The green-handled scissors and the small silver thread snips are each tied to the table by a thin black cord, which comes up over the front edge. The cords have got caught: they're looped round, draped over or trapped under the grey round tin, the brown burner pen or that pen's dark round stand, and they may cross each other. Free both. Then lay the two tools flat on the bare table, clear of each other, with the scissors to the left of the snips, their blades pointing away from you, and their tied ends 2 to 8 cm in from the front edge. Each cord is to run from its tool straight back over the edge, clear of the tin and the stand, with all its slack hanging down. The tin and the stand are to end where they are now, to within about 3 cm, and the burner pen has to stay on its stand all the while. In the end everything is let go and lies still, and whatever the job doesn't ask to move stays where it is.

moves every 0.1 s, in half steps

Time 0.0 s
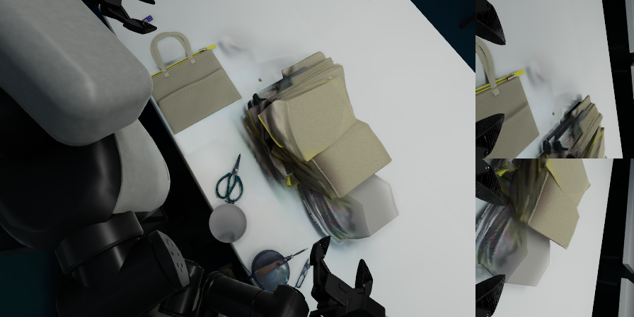C577 R571667233549556566580501440093e466662211 L440670410581558510512501401093e360652327

R498506495490490497500
R497510488479478492500
R493520479468464489494e494470412
R489526472460456487494e494458390
R485532466455454487490
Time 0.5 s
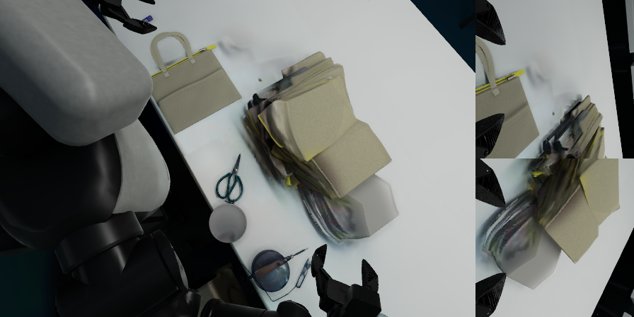C577 R570670229538568563592479468088e466656195 L440670410581558510512501401093e360652327

R488534470455454487493
R488532470455454487491e507440412
R487530471455454487494e509430409
R484534468453452486492
R485534471455452487494
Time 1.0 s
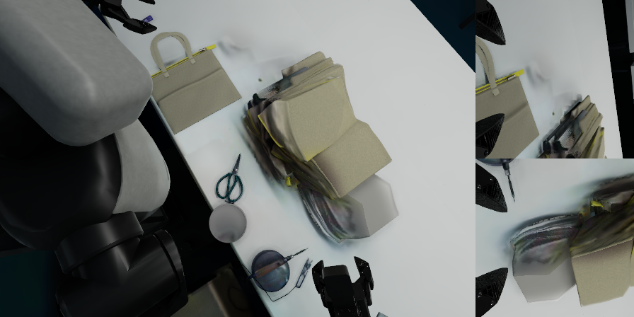C577 R567677222525586544590462522076e469642176 L440670410581558510512501401093e360652327

R487532471455454487492
R488530474456452485494e516436450
R486530473458450486492e517436452
R484532470459450489494
R485532475471444495492
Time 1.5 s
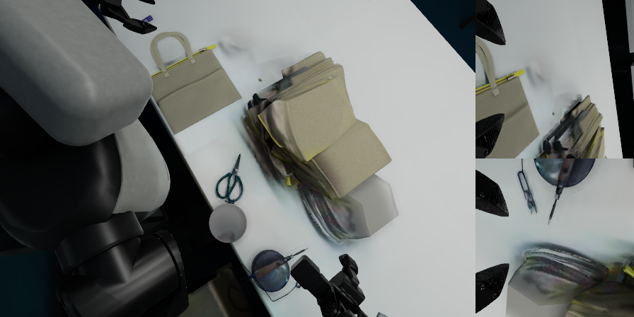C577 R564683216523595522562469572066e475628166 L440670410581558510512501401093e360652327

R485530477481438502495
R489530472483438503493
R488530474484438501494
R488530474483438503492
R490528475483438503494
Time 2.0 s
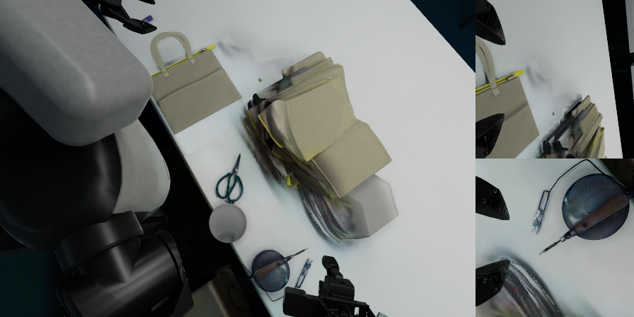C577 R560690212511598518515480597057e487615164 L440670410581558510512501401092e360652327

R491526478484436501492
R488526479484436501494
R489524481484438501492
R492524485484436501494
R491522491487436500493e538434509
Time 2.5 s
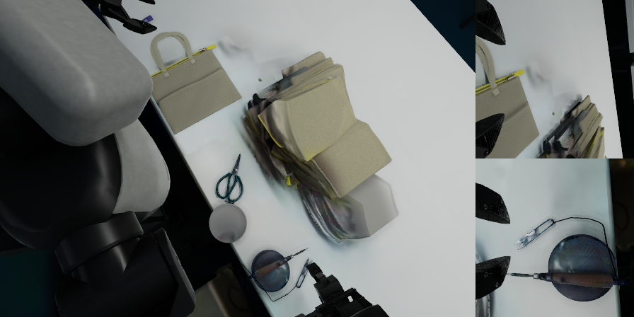C577 R557698205502600507457494590047e501607168 L440670410581558510512501401092e360652327

R492520494487440500495e535404506
R481520484485450504495
R472526489488460505500e513470509
R482514491494482504500e498502499
R491504500
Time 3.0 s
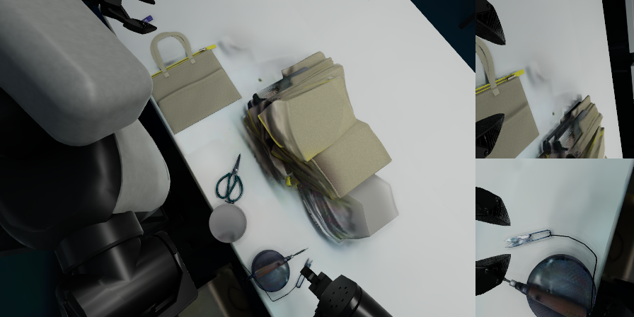C577 R555702204500600500428500569041e506592169 L440670410581558510512501401092e360652327

hold
hold
hold
hold
R501518498500490500500
